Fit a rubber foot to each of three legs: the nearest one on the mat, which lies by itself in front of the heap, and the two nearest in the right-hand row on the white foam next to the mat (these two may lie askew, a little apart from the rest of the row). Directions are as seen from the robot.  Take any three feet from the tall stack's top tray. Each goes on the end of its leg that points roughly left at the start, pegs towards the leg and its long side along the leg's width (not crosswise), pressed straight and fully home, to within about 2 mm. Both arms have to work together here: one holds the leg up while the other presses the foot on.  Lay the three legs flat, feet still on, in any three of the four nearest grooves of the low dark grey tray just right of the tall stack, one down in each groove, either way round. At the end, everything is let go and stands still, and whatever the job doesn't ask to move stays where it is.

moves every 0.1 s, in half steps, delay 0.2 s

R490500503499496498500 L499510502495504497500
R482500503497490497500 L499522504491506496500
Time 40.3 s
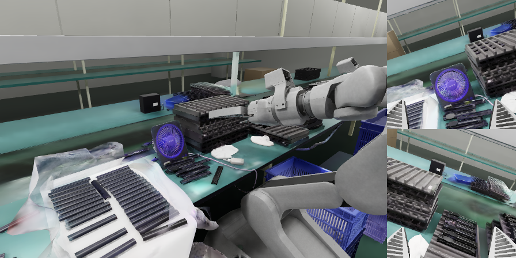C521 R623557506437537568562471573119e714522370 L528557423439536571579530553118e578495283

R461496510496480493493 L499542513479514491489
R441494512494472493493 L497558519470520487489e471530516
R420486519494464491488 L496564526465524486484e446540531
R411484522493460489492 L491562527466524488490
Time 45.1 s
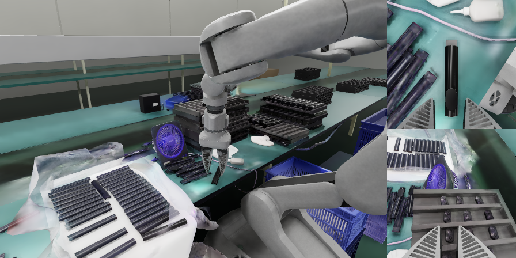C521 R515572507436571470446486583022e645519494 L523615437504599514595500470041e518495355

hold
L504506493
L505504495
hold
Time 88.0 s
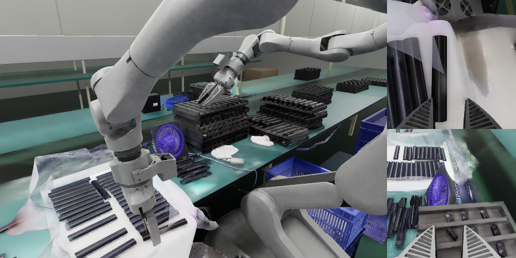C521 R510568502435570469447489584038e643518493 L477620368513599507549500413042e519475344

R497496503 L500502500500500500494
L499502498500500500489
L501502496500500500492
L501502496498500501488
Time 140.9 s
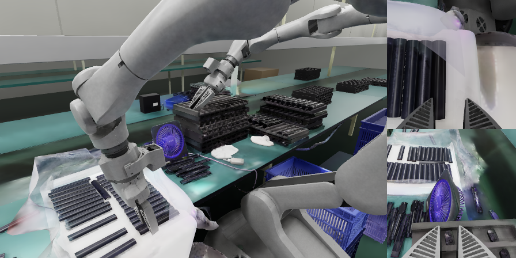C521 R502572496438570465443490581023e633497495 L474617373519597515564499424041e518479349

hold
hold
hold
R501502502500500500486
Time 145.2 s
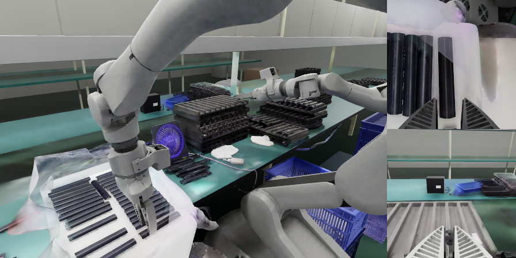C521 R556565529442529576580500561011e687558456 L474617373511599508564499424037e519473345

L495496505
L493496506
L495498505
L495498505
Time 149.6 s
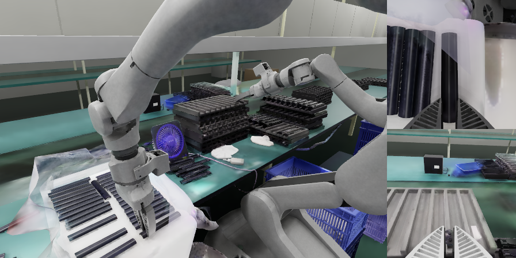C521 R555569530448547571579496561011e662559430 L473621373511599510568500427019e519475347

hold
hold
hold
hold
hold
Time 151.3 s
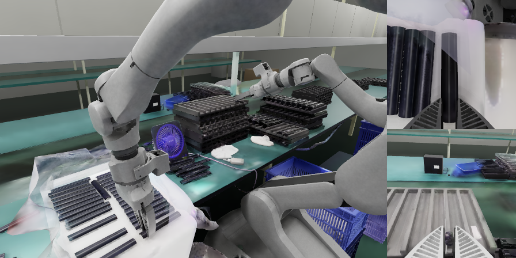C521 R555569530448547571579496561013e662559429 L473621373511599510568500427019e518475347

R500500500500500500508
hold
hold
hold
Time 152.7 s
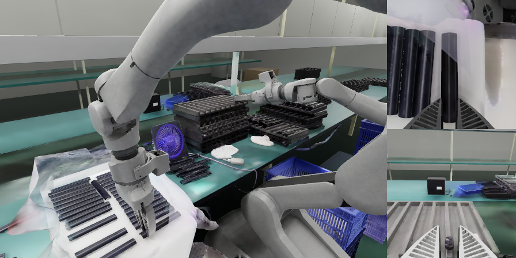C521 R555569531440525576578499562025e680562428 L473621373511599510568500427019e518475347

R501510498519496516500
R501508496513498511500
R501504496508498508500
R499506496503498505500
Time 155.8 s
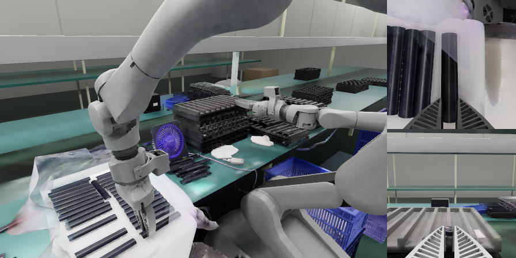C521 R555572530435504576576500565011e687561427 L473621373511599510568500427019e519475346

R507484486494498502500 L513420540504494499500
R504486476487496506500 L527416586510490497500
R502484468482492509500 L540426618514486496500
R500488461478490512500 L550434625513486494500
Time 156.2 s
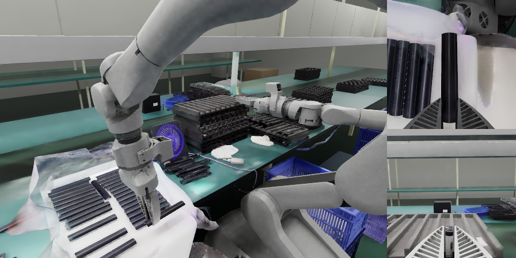C521 R555568528434504575575503566011e689561427 L477611377513599510569498428019e522471339

R497490457476488512500 L555438620513484493500
R495494452473488515500 L554438618513484493500
R493494450471486516500 L554440618511486493500
R493496450469486516500 L554440616511488493500
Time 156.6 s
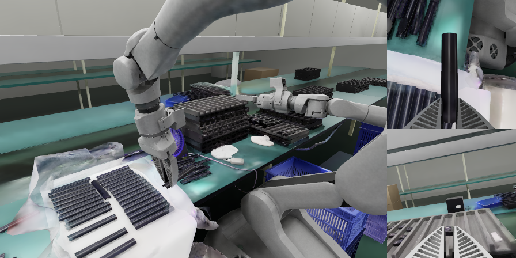C521 R554565521428508569569518570011e692561424 L486600398515597518576500435019e524467334

R493494450471486516500 L556444611509488494500
R492494448471486516500 L556446609509486494500
R493494450471486516500 L558448609507486494500
R491494451471486516500 L557450607506488492500e495452557
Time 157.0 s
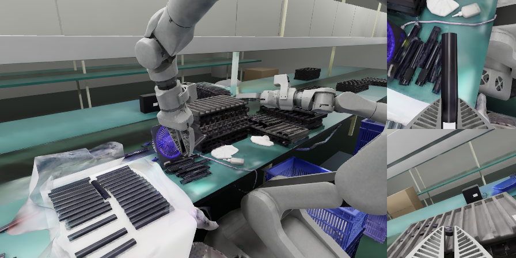C521 R552562510420512558557543570011e696559419 L499586425519594530583501444019e523460339

R491494449471486516500e516496492 L557452605506488492500e496454563
R492492448471486516500e517496493 L552448608507488496500
R493492452472486518500 L557450607507488494500
R493492450472486518500 L559452604507488494500
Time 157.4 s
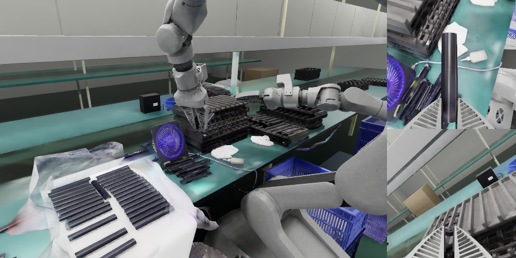C521 R549560499413512547543563564011e698559416 L511574449521590538588500453019e522452350

R491494449471486516500 L557454605509488494500
R481494453473486515500 L559454604509488494500
R475494459475486515500 L555454605506486492500
R467500469478488512500 L545456600507488494500
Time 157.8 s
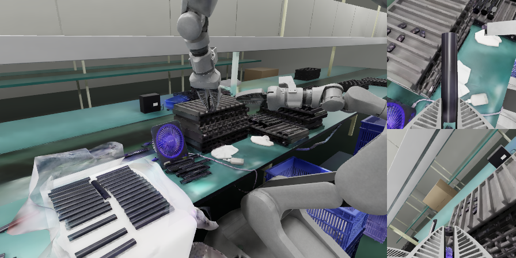C521 R547558491408509537530578555011e699558415 L521564469521586546592499460019e522447359

R463498477482492511500 L539462591505488497500
R454500489489494505500 L525474564503492497500
R446504500 L513484540502494499500
R456500507 L501492520
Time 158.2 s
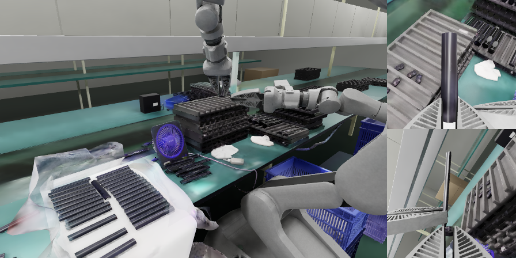C521 R541557484404505529518588544011e695559414 L533554490522582553595495468019e524444371

R468496511 L496496507
R481496513 L490498503
R487494514 L490498503
R494498510 L492498502
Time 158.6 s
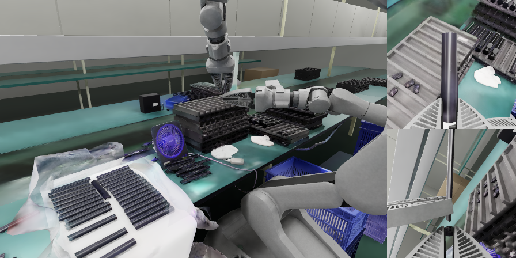C521 R533557486404505528517589542011e688560417 L536552495521582554595495470019e525443375

R499500504 L492498502
L496498501
hold
hold
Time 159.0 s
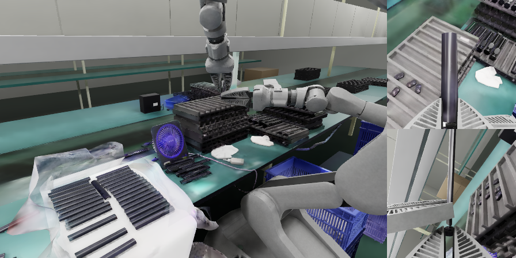C521 R531556487404505527517589543011e686561419 L535552495520582554596495471019e525443375

hold
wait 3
R500500500499500502500
R499498498497500503500
R500502500494500502500
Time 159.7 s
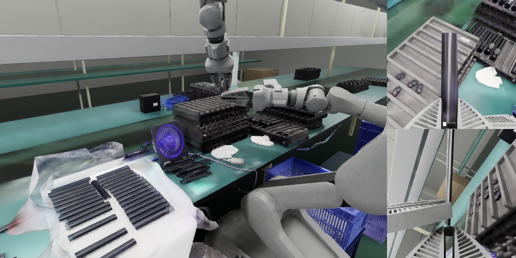C521 R531557487404505527517589542011e686561419 L535552495520582554596495471019e525443375

R502502499
hold
hold
R500500500
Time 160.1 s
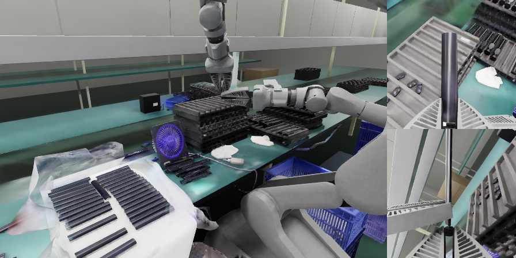C521 R531556487404505527516590540011e685561418 L535552495520582554596495471019e525443375

R500498500
R501498502
R501496504
R502494506
R502494508
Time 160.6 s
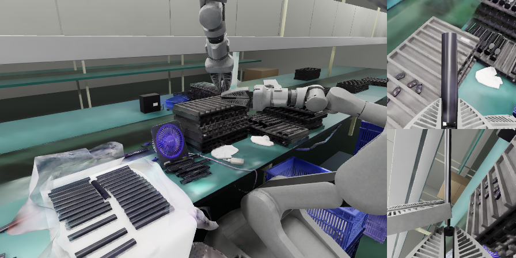C521 R532556487404505527516590540011e685561418 L535552495520582554596495471019e525443375

R503494510
R501492510
R501492512
R501494512
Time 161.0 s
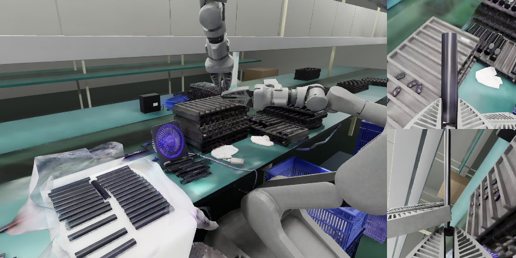C521 R532556488404505527516590540011e685561419 L535552495520582554596495471019e525443375

R500496506
R500496506
R502496506
R502496506
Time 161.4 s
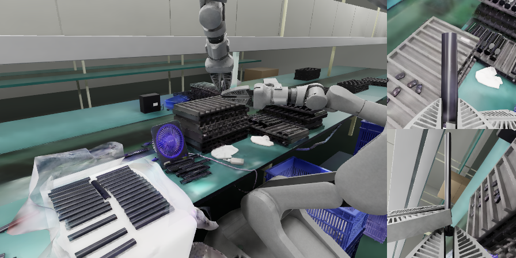C521 R532555489404505526516590540011e685561420 L535552496520582554596495471019e525443375

R502496506
R502496506
R502496506
R501498504
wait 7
R500500500
R499500498
R499502496
R498502494
R498502494
R498504494
R498504494
R498504494
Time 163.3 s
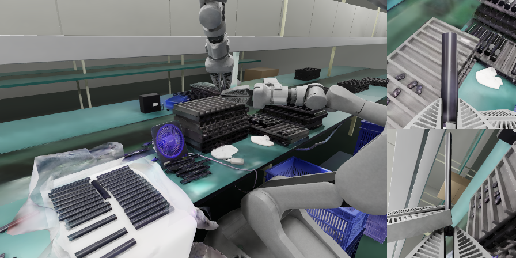C521 R532555489404505527516590540011e685561420 L535551496520582554596495471019e525443375

R498504494
R498504494
R498504494
R498504494
R498504494
R498504494
R498504494
R498504494
R498504494
R498504494
R498504494
R498502494
R498504494
R499502496498498501504
R499502496
R499502498498500501513
R499502498500498500511
R513502488500498500507
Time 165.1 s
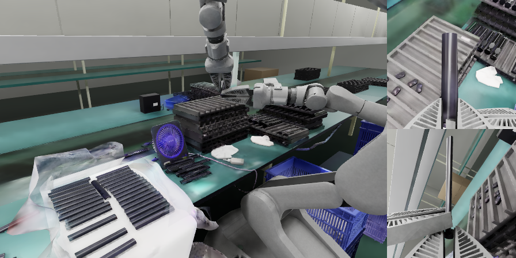C521 R532555490404505527516590540015e685561420 L535552495520582554596495471019e525443375

R528504480
R554514453505494495506
R572526435510488491505
R585544407519478485512
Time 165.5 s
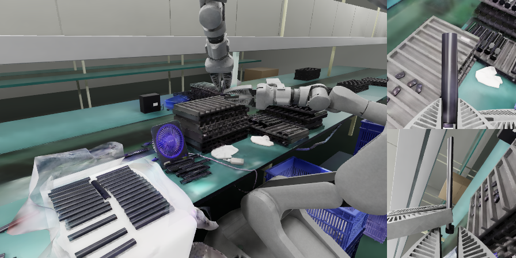C521 R536555487404504527515590541024e690560418 L535552495520582554596495471019e525443375

R589558390525472479510
R593562382527470478514 L512508505501504502500
R594562380527470478510e627438520 L523514510499508502500
R588562388525472479513e615434521 L555534521494516510500
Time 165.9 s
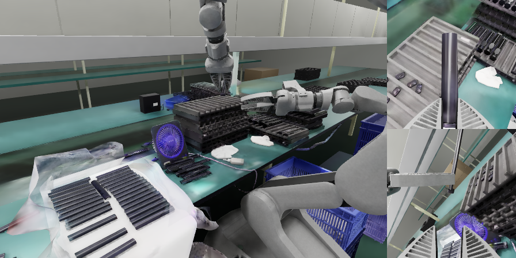C521 R552561472402510515517581556038e710554417 L535552496520582554596495471019e525443376

R581552400524476481509 L579546533491522515500
R559538426515482486507 L600560542490526517500
R541524450508488490500 L609568544489528520500
R519512476503494495500 L615572544487530520500
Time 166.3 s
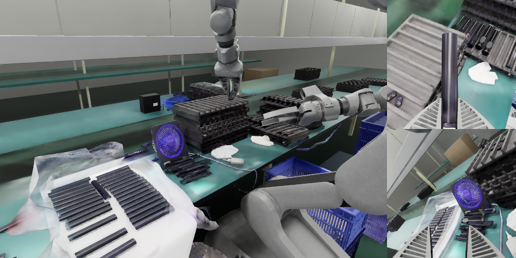C521 R567570454402520502516568571051e729544420 L545557499521585549593500462019e528443384

R507506486 L615572544487530520500
R503504495 L613572544487530520500
R503504495 L615572544487530520500
R501504496 L617572543489530520500
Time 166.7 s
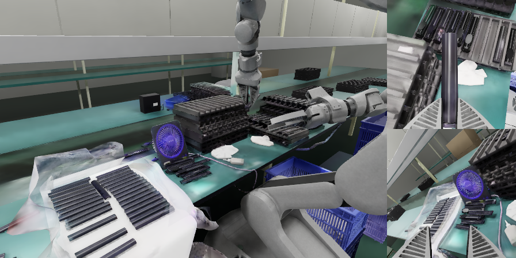C521 R571573448403524498515565574053e734540420 L569572510517591537581508442019e542446410

R501504498 L617570543489530520500
R501504498 L610568541490524515500
R501504498 L599568538492518510500
R501504498 L583564534496512507500
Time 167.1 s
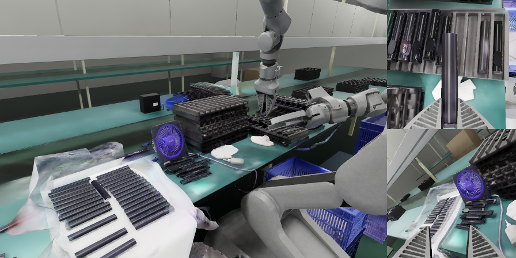C521 R571573448403524498515565574053e734540420 L590585519511596527567513427019e565455428

R501504498 L577558531497506505500
L553542521
L539528513e516556506
L519520503
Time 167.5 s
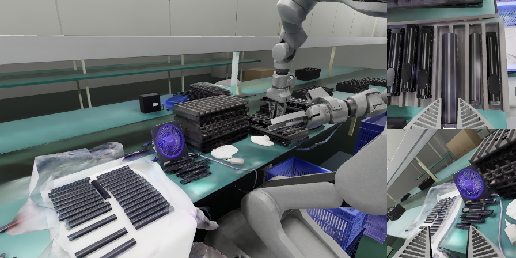C521 R572573448403524498515565574053e734540420 L605597526508597524560514422019e585469436

L509522494
L501510498
L501506496
hold
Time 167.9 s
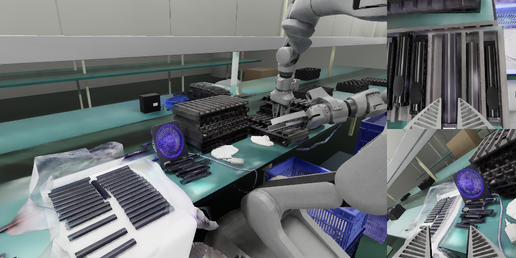C521 R572573448403524498515565574053e734540420 L610600528508597524560514421019e587476437

L496498501
L496498501
L496498501
L496498501
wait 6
L500510500
L500520500
L504526499
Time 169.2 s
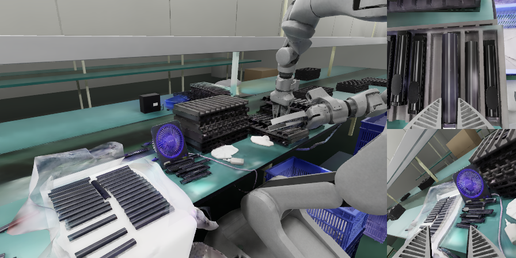C521 R572573448403524498515565574053e734540420 L609600528508597524561514422019e587477437

L507526496
L506520492
L506516492
L503508497
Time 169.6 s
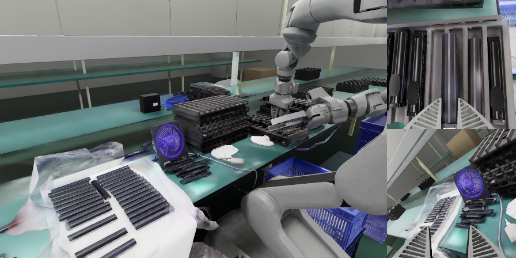C521 R572573448403524498515565574053e734540420 L609604528508597524560515422019e586480437

L502504499
L506502498
L503502497
L503504497
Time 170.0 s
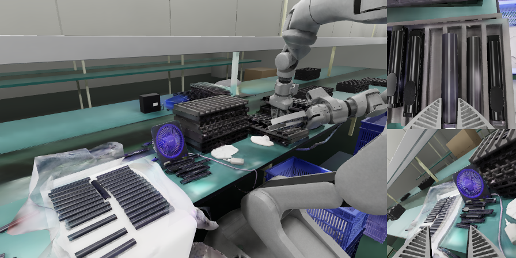C521 R572573448403524498515565574054e734540420 L609605528508597524561514422019e586481437

L503502497
hold
hold
hold
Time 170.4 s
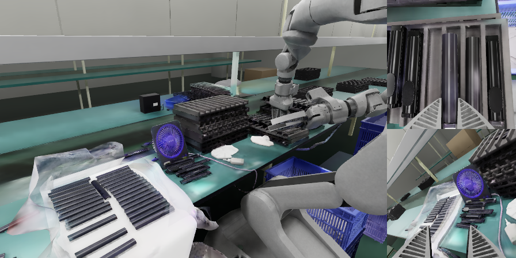C521 R572573448403524498515565574054e734540420 L609605528508597524561514422019e586482437

hold
L501502498500504500500
L503504497
hold
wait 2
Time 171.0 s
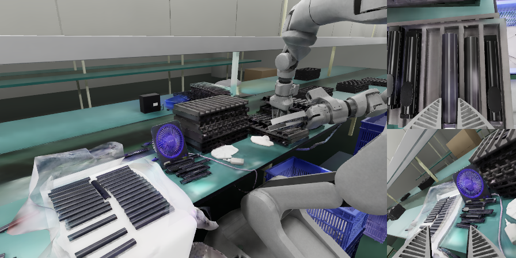C521 R572573448403524498515565574054e734540420 L609605527508597523560514421019e586482437

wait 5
L500500500500500500514
L500500500500500500509
L500500500500500500505
L499500498
